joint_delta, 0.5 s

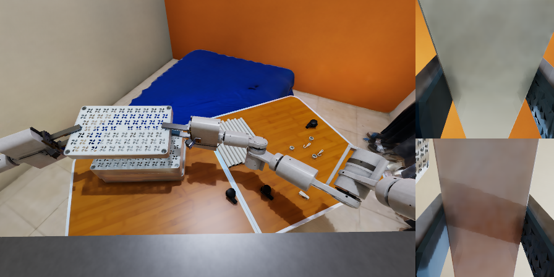R joints -47 92 30 -50 145 38 148, 483 137 208, 17 99 5, -19 -1 98, 35. L joints -94 -37 103 -73 -157 71 -150, 473 431 210, 47 -88 9, 19 1 -98, 34. Torso joints 97. Base. Camera 61 0 668, 64 -1 -77, -1 -100 0

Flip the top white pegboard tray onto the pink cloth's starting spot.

R489482529489483546378465 L524414411488560535589466 B500500500
